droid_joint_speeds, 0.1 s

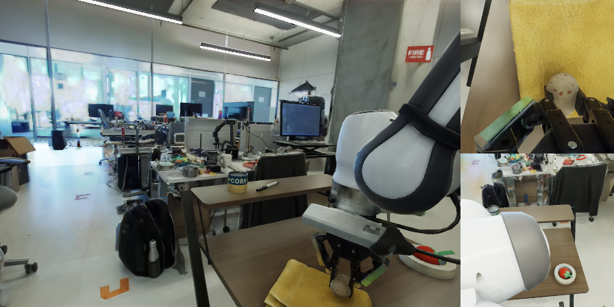R joints 23 40 -6 -120 9 160 75, 540 158 40, 0 0 -100, 91 41 0, 30. Camera 277 547 371, 89 -42 -17, -42 -91 5

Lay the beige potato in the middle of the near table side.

[-0.03, -0.33, -0.06, -0.18, -0.04, -0.14, -0.06, 1.00]
